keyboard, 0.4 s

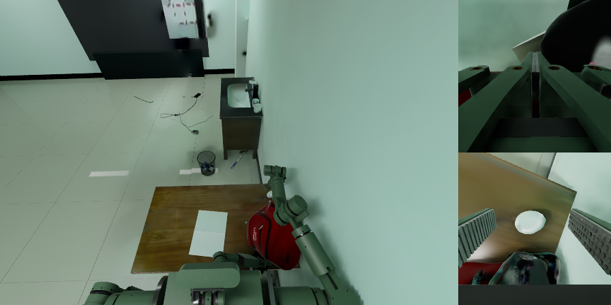R 282 1144 745, 0 94 34, 93 -13 34, 83. L 206 1213 275, 82 57 5, -52 71 47, 0. Camera 1267, -2 72 69, 100 2 0

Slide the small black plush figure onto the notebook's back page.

R> z2 L> f3
